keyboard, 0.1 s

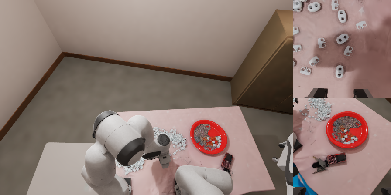R 642 830 229, -24 95 22, 67 0 74, 78. L 76 1136 304, 0 100 -1, 22 -1 -98, 28. Camera 1199, -2 82 57, 100 2 0

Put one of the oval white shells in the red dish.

R> d1
